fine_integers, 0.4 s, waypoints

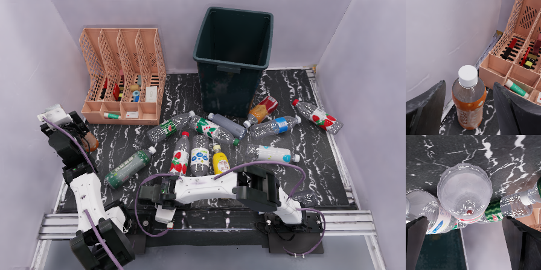R 147 120 71, 46 7 -89, 14 98 15, 85. L 289 479 263, 85 52 -1, 52 -85 0, 55. Camera -179 4 954, 51 1 -86, 0 -100 -2
14746,11970,7068,2409,26608,1626,8491,28854,47862,26252,-19214,-5368,-19007,5497

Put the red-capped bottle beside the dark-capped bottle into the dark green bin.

15592,12536,3404,2445,26606,1840,8540,28852,47861,26235,-19236,-5360,-18981,5586
